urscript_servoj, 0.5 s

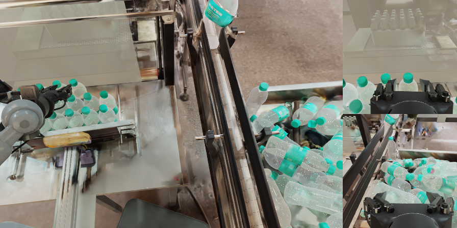R joints 24 -37 -37 91 55 -31 -80, 300 -566 407, 69 41 -60, 51 -86 -1, 89. L joints 85 -15 -60 -121 -109 36 -58, 496 493 275, 76 32 -57, 38 -92 -1, 53. Camera 134 -59 984, 46 15 -87, 31 -95 0
servoj([0.4242, -0.6432, -0.6479, 1.5873, 0.9545, -0.5481, -1.4024]) # right
rq_move(0) # right
servoj([1.4881, -0.2610, -1.0548, -2.1200, -1.8939, 0.6254, -1.0140]) # left
rq_move(103) # left

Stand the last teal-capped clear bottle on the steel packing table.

servoj([1.6267, -0.3003, -1.2531, -2.2189, -1.9688, 0.6614, -1.0836]) # left
rq_move(101) # left
